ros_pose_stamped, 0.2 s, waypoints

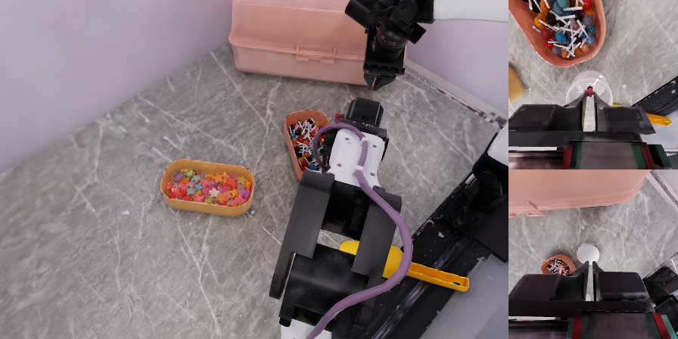R 308 -303 125, 28 -37 -89, -81 -59 -1, 10. L 192 -55 45, 22 -26 -94, -77 -64 0, 17. Camera -4 345 742, 42 -40 -81, -68 -73 0
right_pose: {position: {x: 0.3084, y: -0.3025, z: 0.1245}, orientation: {x: 0.865, y: -0.443, z: 0.214, w: 0.103}}
right_gripper: {position: 0.0098}
left_pose: {position: {x: 0.1920, y: -0.0547, z: 0.0454}, orientation: {x: 0.891, y: -0.420, z: 0.154, w: 0.071}}
left_gripper: {position: 0.0170}

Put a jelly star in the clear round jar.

right_pose: {position: {x: 0.3083, y: -0.3025, z: 0.1236}, orientation: {x: 0.864, y: -0.444, z: 0.214, w: 0.102}}
right_gripper: {position: 0.0089}
left_pose: {position: {x: 0.1958, y: -0.0631, z: 0.0396}, orientation: {x: 0.890, y: -0.417, z: 0.168, w: 0.081}}
left_gripper: {position: 0.0248}
